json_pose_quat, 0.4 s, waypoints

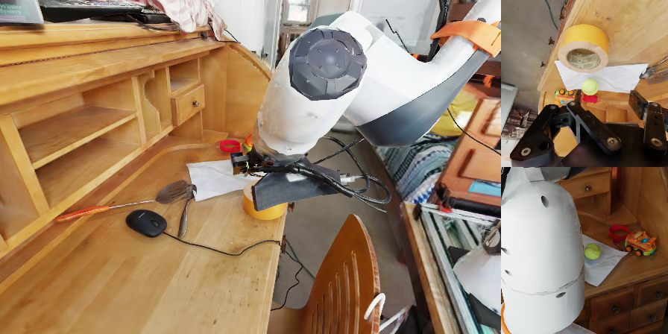R 475 -22 166, 31 -61 -73, 83 55 -11, 65. Camera 352 440 443, 26 -83 -50, -94 -33 6
{"arm": {"position": [0.475, -0.022, 0.166], "rotation": [0.300, 0.421, 0.828, -0.218], "gripper": 0.065}}

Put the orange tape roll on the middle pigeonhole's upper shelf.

{"arm": {"position": [0.524, -0.070, 0.101], "rotation": [0.351, 0.509, 0.749, -0.239]}}
